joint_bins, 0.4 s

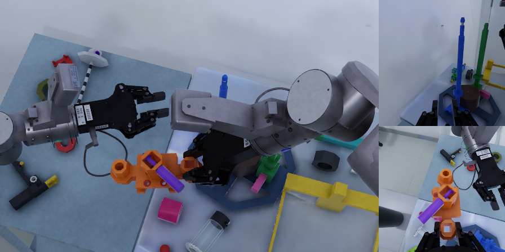R joints 93 29 -91 -86 49 31 63, 397 56 203, -19 59 -78, 96 27 -3, 25. L joints -65 64 98 -89 -74 -27 -28, 505 142 141, 50 -86 -8, -87 -50 1, 23. Camera 104 -29 1031, 39 12 -91, 29 -96 0

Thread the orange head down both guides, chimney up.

152 153 150 105 149 180 107 0 128 128 128 128 128 128 128 85
